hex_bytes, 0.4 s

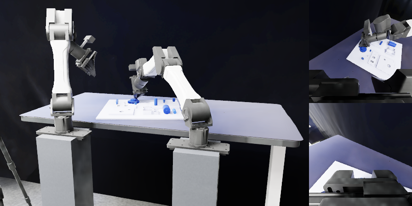R -101 311 1517, -32 48 82, 93 1 36, 12. L -317 171 1401, 67 65 36, 49 -2 -87, 73. Camera 343, 0 22 98, 100 0 0

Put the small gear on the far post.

8018028017FC7F18007E2800800800800800800005
